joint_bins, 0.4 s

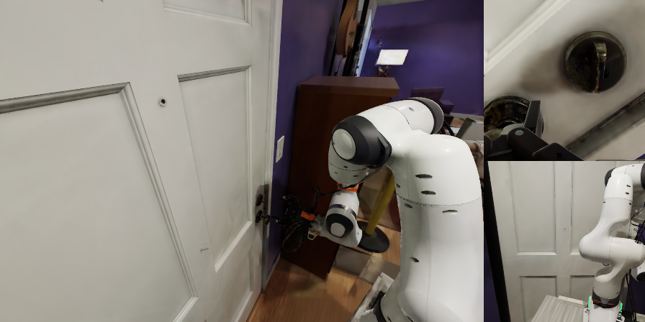R joints -1 24 -25 -157 139 85 -42, 506 -61 -80, 95 31 -2, 21 -60 77, 88. Camera 95 442 549, 68 -53 -51, -63 -77 -4

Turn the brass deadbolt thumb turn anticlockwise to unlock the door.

125 127 130 128 127 129 127 255
